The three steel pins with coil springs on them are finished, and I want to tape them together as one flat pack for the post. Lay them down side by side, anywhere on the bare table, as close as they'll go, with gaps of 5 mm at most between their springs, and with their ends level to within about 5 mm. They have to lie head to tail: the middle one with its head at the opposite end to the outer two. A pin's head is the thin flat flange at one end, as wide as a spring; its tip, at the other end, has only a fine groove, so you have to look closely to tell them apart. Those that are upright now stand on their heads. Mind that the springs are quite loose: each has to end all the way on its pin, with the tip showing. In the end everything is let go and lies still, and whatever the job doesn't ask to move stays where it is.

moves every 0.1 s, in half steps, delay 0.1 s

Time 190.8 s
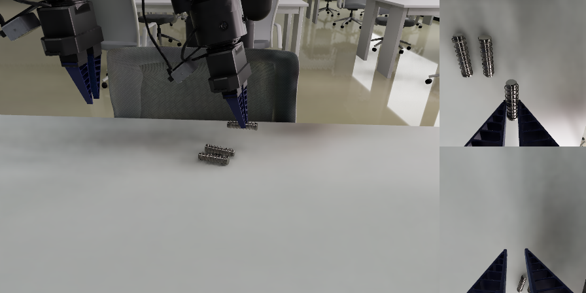C529 R445554389500600501510499599024e398470436 L511571401520598495530499595015e557493420

L490498493496510496490
L496500498
L502500496
L500498496
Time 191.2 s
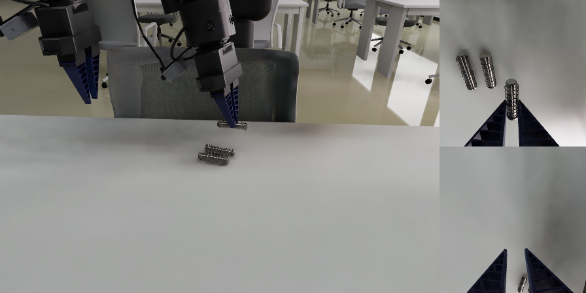C529 R445554389500600501511499599024e398470436 L508572402521598492536500593015e553490418

L500498496
L502498496
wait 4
L496506502
L492514502
L487526509
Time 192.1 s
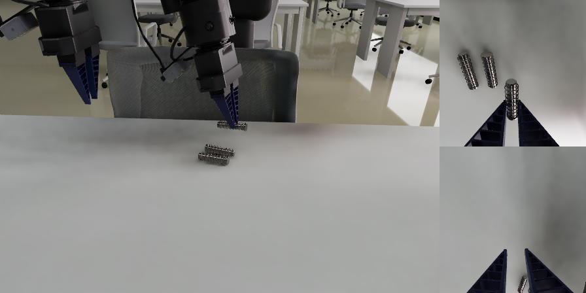C529 R445554389500600501510499599024e398470436 L508572401521598492536500593015e552490418

L485536511500498498490e470496504
L489538511e478494501
L496532500500500502490
L500526500502498508490
